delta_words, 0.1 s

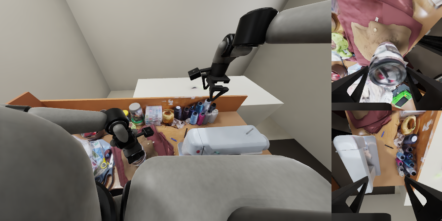R 200 251 359, 0 100 0, -1 0 100, 89. L -155 460 178, -3 100 4, 58 5 -81, 89. Base. Camera 653, 0 72 70, 100 0 0

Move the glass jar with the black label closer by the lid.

R right 0 tipaway 0 L left 2 near 1 tipaway 1 cw 1 tipright 3 open 1 B500500499
